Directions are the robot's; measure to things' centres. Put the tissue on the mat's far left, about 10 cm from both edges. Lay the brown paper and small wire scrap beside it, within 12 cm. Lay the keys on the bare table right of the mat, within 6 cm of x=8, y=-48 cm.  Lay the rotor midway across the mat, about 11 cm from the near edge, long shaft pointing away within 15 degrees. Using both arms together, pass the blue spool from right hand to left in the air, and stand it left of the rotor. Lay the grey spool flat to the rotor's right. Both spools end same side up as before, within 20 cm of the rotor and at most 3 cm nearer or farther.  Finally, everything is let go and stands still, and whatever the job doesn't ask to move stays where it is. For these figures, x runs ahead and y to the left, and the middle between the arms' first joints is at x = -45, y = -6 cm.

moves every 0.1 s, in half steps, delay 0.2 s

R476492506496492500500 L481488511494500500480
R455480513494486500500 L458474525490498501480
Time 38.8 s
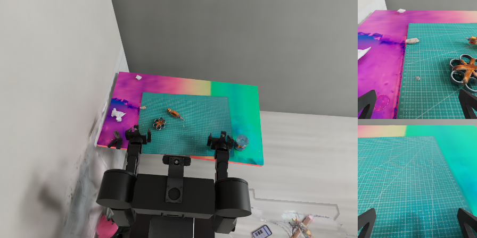C559 R568795397509540591599500490099e568788277 L450792405504538592600500495099e433788287

R436470523496480500500 L435462541492498503490
R432462531498478500500 L422454554494498502500
R432466529498478498500 L424468552490498503500
R430474527496478500500 L423484548486496503500
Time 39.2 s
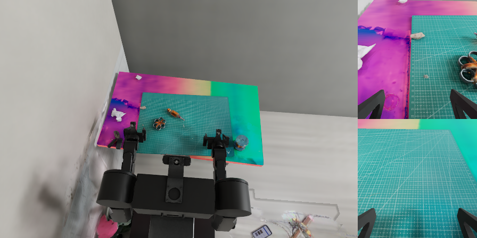C559 R557794399498548588600500502099e568788281 L442789409506548588600500494078e427787293

R428478525494478500500 L423490548486496501500
R426480528494480500500 L423490548488496501500
R451484520498488502500 L446490534494496502500
R447488518496486502500 L448496534492496503500
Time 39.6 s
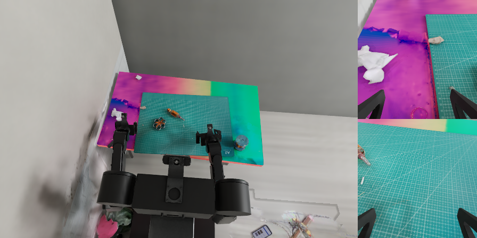C559 R544791403486553584599498517099e568788289 L430788417505557582600500494078e418783302

R437494519492482501500 L443502538486500499500
R420486528494478500500 L422494552486496501500
R445484522498486504500 L437486539494494502500
R447490518496486502500 L456504535492496501500
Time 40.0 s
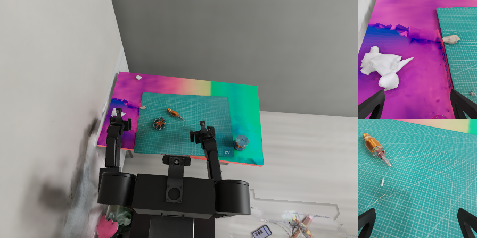C559 R533791406478557579596498528099e567788296 L420789423505564577600501493078e412780309

R437498519492482499500 L455524539486498499500
R418488528494478500500 L440522553484498499500
R414484530494478500500 L455506537492498501500
R418490524492478499500 L479502518
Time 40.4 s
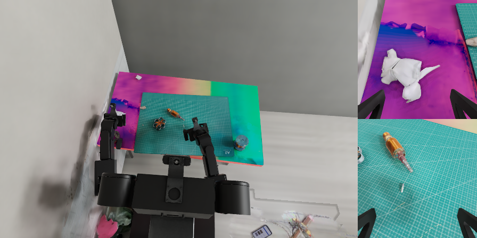C559 R522790409469561573592498540099e565787305 L411792429504570572600500494078e408776316

R422494524492478499500e491482567 L498502504
R420492526492478499500e493478571
R424496526492478495500
R426498526492478495500
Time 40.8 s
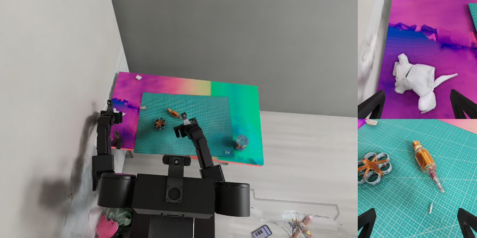C559 R507790413460566564585499553099e561784317 L409792431504571571600501494078e406774320

R415498522492478497500
R418498524494478496500
R420500524492478497500e481460572 L500496504
R451500516494488498500e498470552 L500496504
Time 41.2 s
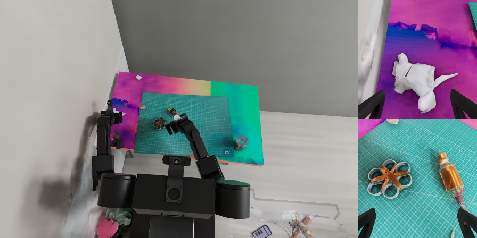C559 R493791417455571553575499566099e558779329 L409793431504571570600500494078e406774320

R461504515498488494500 L500494504
R461510513496488496500 L500496502
R455510513496486496500
R453494514498488500500e487468543
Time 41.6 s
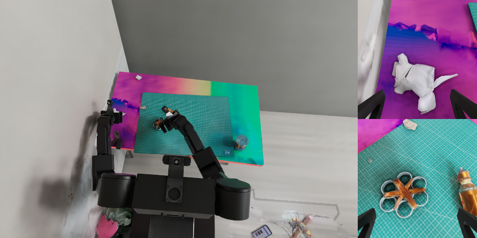C559 R485794420453575546569499572099e556774338 L409793431504571571600500494078e406774320

R461496511498492498500e493470541
R481498509500494496500
R488504507
R490508505
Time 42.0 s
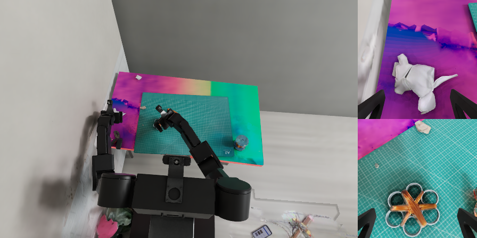C559 R479794422451577542564499577099e554770344 L409793431504571571600500494078e406774320

R488508503498496500500
R486504503e505482520
R484502507e506480522
R495502508504496496500
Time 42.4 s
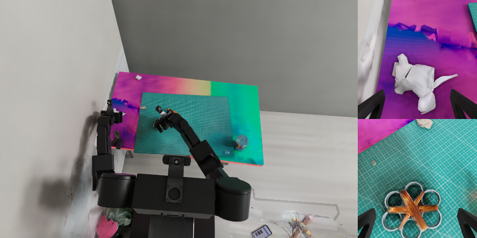C559 R477797421450577540564502577099e554769345 L409793431504571571600500494078e406774320

R507504508
R507500508
R505496508
R505496508
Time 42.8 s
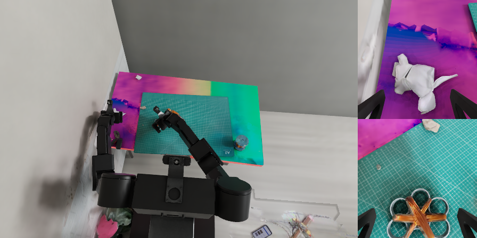C559 R475798421450577540562500578099e554767347 L409793431504571571600500494078e406774320

R505494508
R505492508
R504494506
R504498502
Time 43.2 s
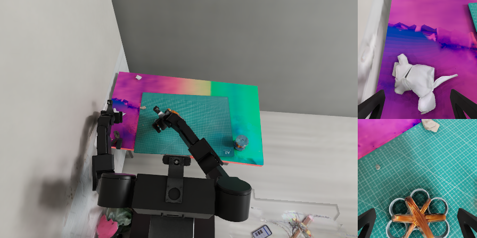C559 R475798422450577540562500578099e554767347 L409793431504571571600500494078e406774320

R504500500
hold
R504502502
hold
hold
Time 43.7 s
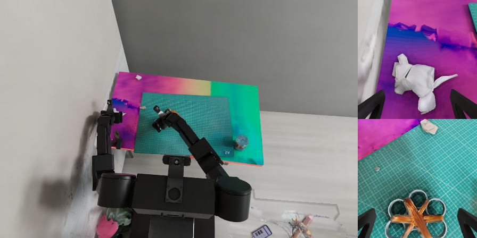C559 R476797422450577540562500578099e555767347 L409793431504571571600500494078e406774320

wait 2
R504500496
R508500493500502500500
R504512494
R496520494
R494534494
